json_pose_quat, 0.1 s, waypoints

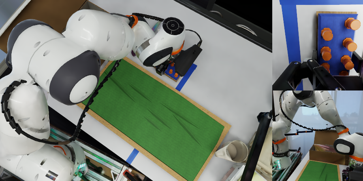R 542 -189 17, -1 -2 -100, -99 16 0, 62. Camera 142 -297 1051, 22 17 -96, 45 -89 -5
{"arm": {"position": [0.542, -0.189, 0.017], "rotation": [0.007, 0.646, -0.763, 0.004], "gripper": 0.062}}

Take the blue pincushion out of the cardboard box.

{"arm": {"position": [0.545, -0.187, 0.015], "rotation": [0.000, 0.649, -0.761, -0.001], "gripper": 0.021}}
